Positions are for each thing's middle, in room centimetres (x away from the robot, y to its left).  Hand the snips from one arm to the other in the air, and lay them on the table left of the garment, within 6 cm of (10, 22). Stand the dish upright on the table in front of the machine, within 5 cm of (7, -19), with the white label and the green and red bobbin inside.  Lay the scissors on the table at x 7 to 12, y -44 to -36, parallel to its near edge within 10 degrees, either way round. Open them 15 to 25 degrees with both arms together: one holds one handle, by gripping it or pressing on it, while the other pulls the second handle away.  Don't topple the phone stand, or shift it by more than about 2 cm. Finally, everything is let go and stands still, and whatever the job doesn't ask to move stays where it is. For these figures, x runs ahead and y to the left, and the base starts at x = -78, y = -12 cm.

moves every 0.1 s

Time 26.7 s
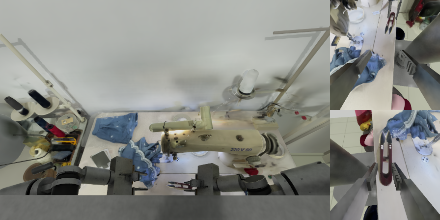C553 R513685287434574510514499599023e626613279 L477673290568573504505501400051e368626259 E500552

R471484509 L537499509499520501500e539499544
R485492504 L530503507500515501500
R496498501 L523506504500510501500
L511505501500505500500e517503503
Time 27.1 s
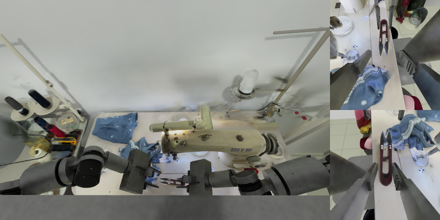C553 R507681289434574510513499599023e620612283 L488675292566575490485501401051e380625272 E500552

L503500501e508505495
hold
hold
hold
L506506500
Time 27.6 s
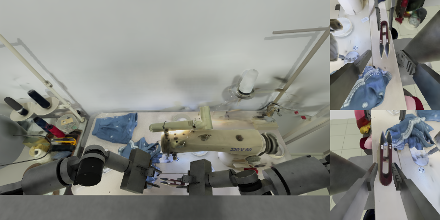C553 R507681289434574510513499599023e620612283 L488676292566575490484501401051e383627270 E500552

L511512499499501501500
L514514499e525510488
L515514499500501501500e528512482
L511510499500500501495
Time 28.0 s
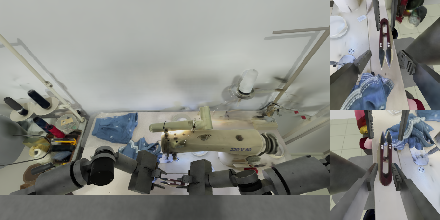C553 R507681289434574510513499599023e620612283 L494681291565575489483500402049e391629266 E500552

L507506500500500500495
L503503500500500500460e513506486
L501501500500500500460e515508482
L501500499499499500474
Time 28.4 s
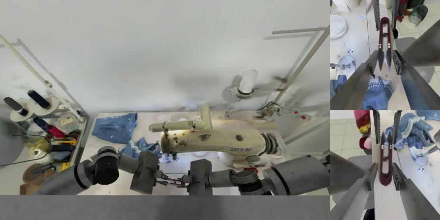C553 R507682289434574510514499599023e620612283 L495682292564576489482500402025e396631262 E500552

L500500500500500500476
L500500500500500500476e507503492
L500500500500500500476e507503492
hold
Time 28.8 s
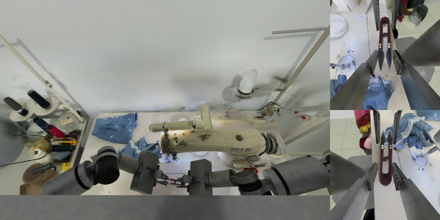C553 R507682289434574510514499599023e620612283 L495682292564576489483500402025e397632260 E500552

hold
hold
hold
hold
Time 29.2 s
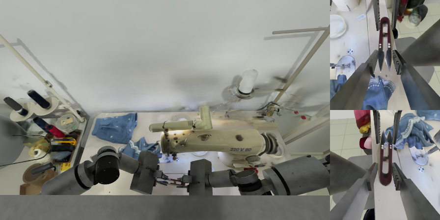C553 R507682289434574510514499599023e620612283 L495682292564576489482500402025e397632260 E500552

hold
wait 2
R500500500500501500516
R500501500500501500516
R507493499500500500508
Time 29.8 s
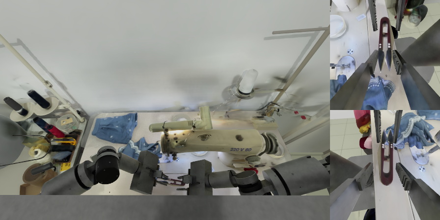C553 R508681288434574510514499599039e621612282 L495682292564576489482500402025e398632260 E500552

R514484498 Le509503490
R516486502502504500469 Le510503489
R516489506504508501469
R519497514509517503500 L490501499500497501490
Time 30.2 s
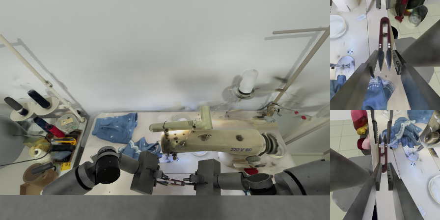C553 R514675291434572520523494597009e627614276 L495682292565576489484500401025e398633256 E500552

R522503522513524504505 L480501498501494501490
R520512531515527505519 L462501496502490501490
R518519538517529506515 L448501497502487502490
R516525545516530505509 L438501499502484503490e467501448
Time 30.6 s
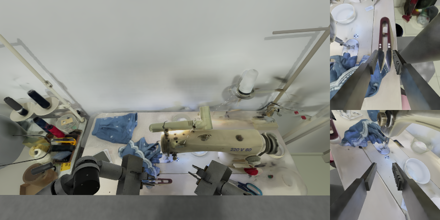C553 R524682306447559561562478575029e624627250 L478680291565576502500503400025e384633245 E500552

R511529546514530506506 L433501501503483502490e466495444
R506526551511529505500e441512488 L429503502503482502490
R501521553508526503500 L431505502502481502490
R499512541504519503500 L421508505503482501490e396434525
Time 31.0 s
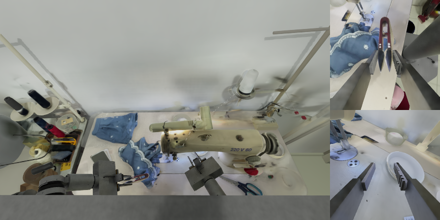C553 R526693327474546585588476540032e602631245 L451681293560577522529504404025e354622241 E500552

R498505528501512501500 L418510505503481500490e430444485
R499503513500506501500 L436518504502483500490
R498499503 L450525503501483499490
L463532500499484499490
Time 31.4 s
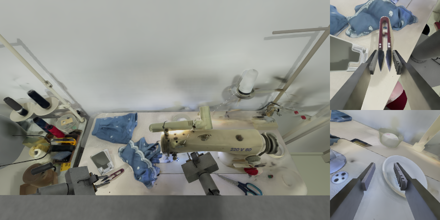C553 R526694332480545587591477533032e594630248 L426689295555575537553503415025e338608231 E500552

L474536500499486498490
L485532499499491499490
L493524500499496500490
L495513501500498501514
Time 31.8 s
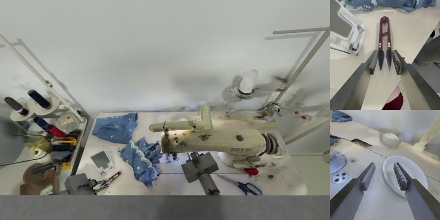C553 R526694332480545587591476533032e594630248 L422700293553574541562499421025e343612223 E500552

L496503502501499502512
L496502501501499502505
L496502501
L496502501
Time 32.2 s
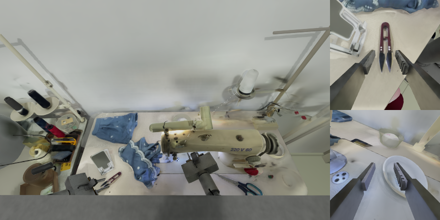C553 R526694332480545587591477533032e594630248 L422701294553574542563499422037e344612223 E500552

L496502501
L497502501
L498501501
hold
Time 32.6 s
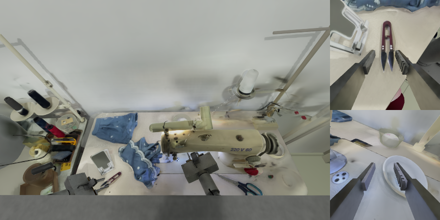C553 R526694332480545587591477533032e594630248 L421701294552574542563500422037e344612222 E500552

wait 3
R499504503 L498492498
R498508506 L496483495
R498509506 L497472489501506499500
R497508506 L499463485501512498500
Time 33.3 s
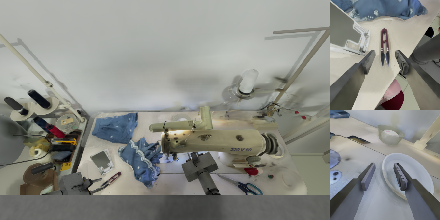C553 R526697334481545587592476533032e591629249 L420691292555573540558501419037e338605224 E500552

R497506506 L502460482501517498500
R497505504 L505460479501521498500
R498503502500500500468 L504468483501517499500
R499500501500500500468 L502476488502514500500
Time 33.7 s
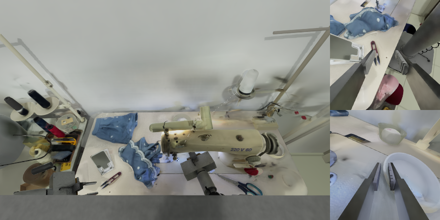C553 R525699336481545587591476533013e589629251 L421677284565572527539499408037e325589238 E500552

R500500500500500500488 L501489493502508500500
L500498499
hold
hold
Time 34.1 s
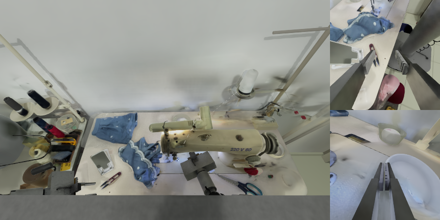C553 R525699336480545587591476533003e589629250 L422674283567571523533501405037e324584242 E500552

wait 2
R499496497
R499491494500499500499
R497491480500495500499
R496493467500493500499
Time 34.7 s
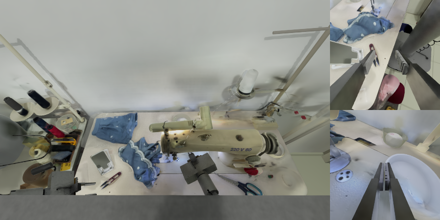C553 R523695330476545586590476538003e594630247 L422674283567571523533501405037e324584242 E500552

R492492459499491500499
R490492456499489500499
R487493455500488501499
R487497454500487500499
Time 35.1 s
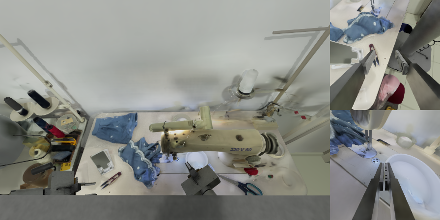C553 R519692314464545582584477550003e603631240 L422674283567571523533501405037e324584242 E500552

R486502453500487499499
R487507453500487499499
R490511458500489500499
R493514464500491500499
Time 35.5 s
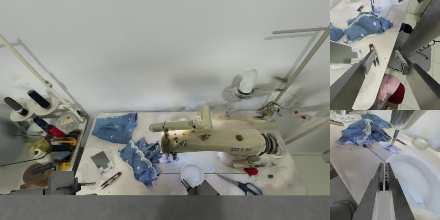C553 R513694293448545573572477565003e608632236 L422674283567571523533501405037e324584242 E500552

R496514478500494500499
R499512491
R500506497500499500521
R499501499500499500521
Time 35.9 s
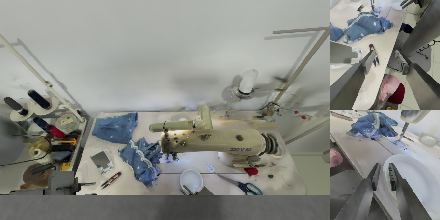C553 R513698288446545571569477568019e608632235 L422674283567571523533501405037e324584242 E500552

R500500500500500500507
hold
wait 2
R503491496
R506482493
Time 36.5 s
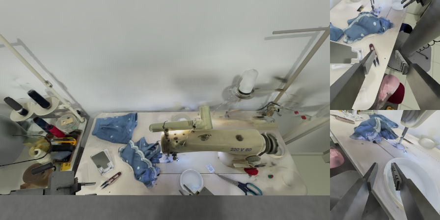C553 R513695287445545570569476569023e610631234 L422674283567571523533501405037e324584242 E500552

R512481496499504501500
R517483500498507502500
R529485509496512503513
R540485518494516505513
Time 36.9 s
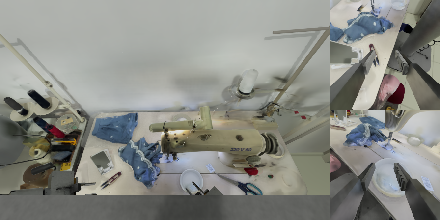C553 R523687289453546575579482559034e617630229 L422674283567571523533501405037e324584242 E500552

R549493528494518506513
R554501537494519506509
R546512537494518505500
R539520535494518505500
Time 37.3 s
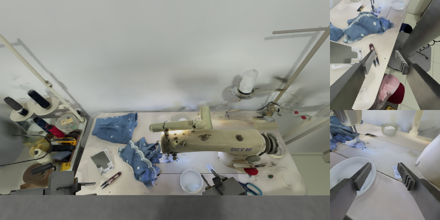C553 R544690303471550581593495536045e623629228 L422674283567571523533501405037e324584242 E500552

R526520525496514504500
R515518517497509503500
R506510509498504501500
R501503503
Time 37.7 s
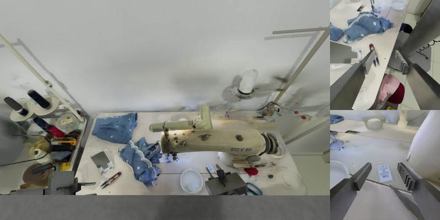C553 R550695310479553583597499525045e621630231 L422674283567571523533501405037e324584242 E500552

hold
hold
hold
R499507503
R499513507500499500500
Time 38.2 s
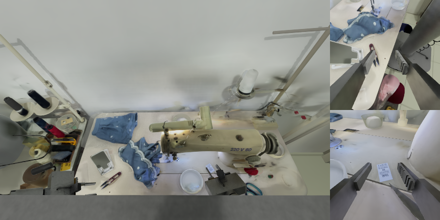C553 R550697310480553582597499524045e620630231 L422674283567571523533501405037e324584242 E500552

R499512508
R498509506
R499505503
hold
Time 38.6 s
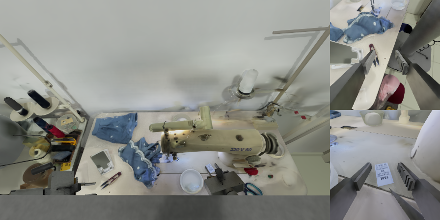C553 R550701313479553582597499525045e619630234 L422674283567571523533501405037e324584242 E500552

hold
hold
R499501499
R500502498
hold
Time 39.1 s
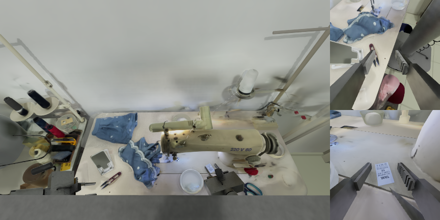C553 R550701313479553582597499525045e619630234 L422674283567571523533501405037e324584242 E500552

R500501499
R500502499
R500502499
R500502498
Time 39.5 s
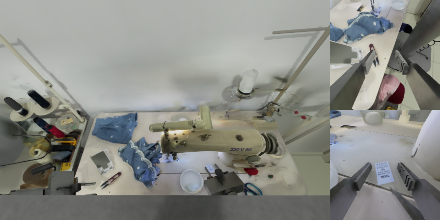C553 R550701313479553582597499526045e618630234 L422674283567571523533501405037e324584242 E500552

R501502498
hold
R500501499
R500502499
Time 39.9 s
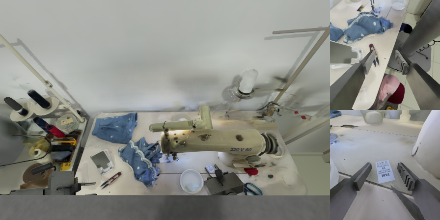C553 R550702312479553582597499526045e618630234 L422674283567571523533501405037e324584242 E500552

R501502499
R500500500
R500500500
hold
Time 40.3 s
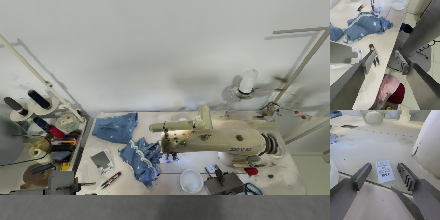C553 R550702312479552582597499526045e618630234 L422674283567571523533501405037e324584242 E500552

hold
R500500500500500500467
R500500500500500501467
R500499500500500501486
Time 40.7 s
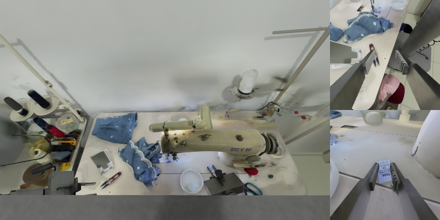C553 R550702312479552582597500525020e618630234 L422674283567571523533501405037e324584242 E500552

R500497500500500500493
R500498500500500500493
R500499500500500500493
hold
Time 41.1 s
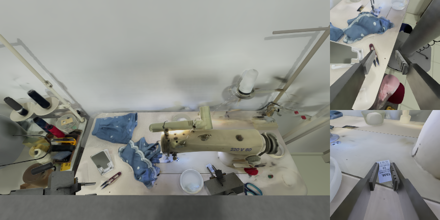C553 R549701312478553582597499526020e619630234 L422674283567571523533501405037e324584242 E500552

hold
hold
R498494499
R496487498
R485482492500498500490
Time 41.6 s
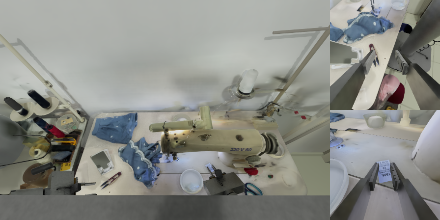C553 R547697311478553582596499527020e618630232 L422674283567571523533501405037e324584242 E500552

R473477486500497500490
R464482481500497501504
R458487478499497501500
R459496479500497500490
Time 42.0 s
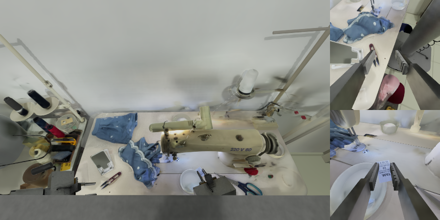C553 R532690303474553581595499531019e611631229 L422674283567571523533501405037e324584242 E500552

R463504481500497501490
R474511488500498501504
R488517494500499500500
R495519497500499500490
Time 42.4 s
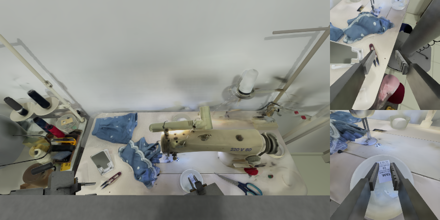C553 R524696298472553580594500533019e603631229 L422674283567571523533501405037e324584242 E500552

R498518500
R499510501500499500514
R499502500500500500512
hold
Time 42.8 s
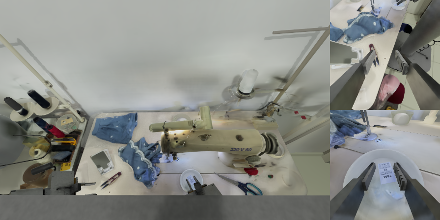C553 R523700298471553580594500534032e601632230 L422674283567571523533501405037e324584242 E500552

hold
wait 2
R500491500
R501482500
R510483498500499500500
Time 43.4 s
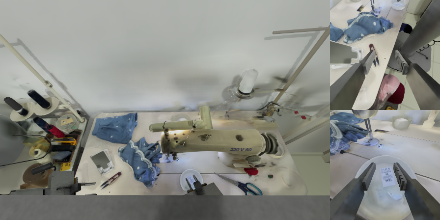C553 R522695298471552580594500534032e603631229 L422674283567571523533501405037e324584242 E500552

R517486496
R534485493498499499500
R548481491497499498500
R559484491497499497506
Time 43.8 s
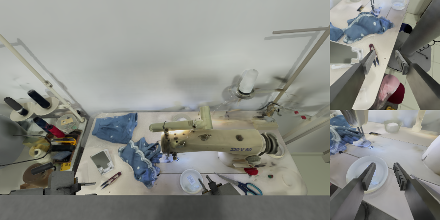C553 R536687296470554579593499536032e618629224 L422674283567571523533501405037e324584242 E500552

R565487491496499497506
R568491492495499496500
R568492493495498496500
R568495495495498496505
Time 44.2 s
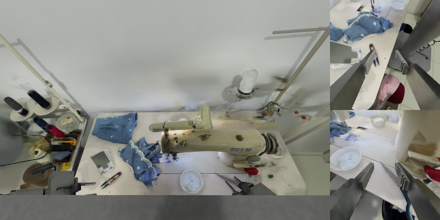C553 R568681292471562573592497538039e647615219 L422674283567571523533501405037e324584242 E500552

R569497497494498496505
R569502499494498495500
R568504500493498495500e539452502
R567510504492497495500e532454505
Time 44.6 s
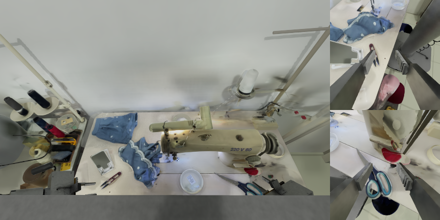C553 R593682291473569567591496541042e664598220 L422674283567571523533501405037e324584242 E500552

R566515507491496496500
R554521511491495496500
R544526515491495497500
R529523515493496498500
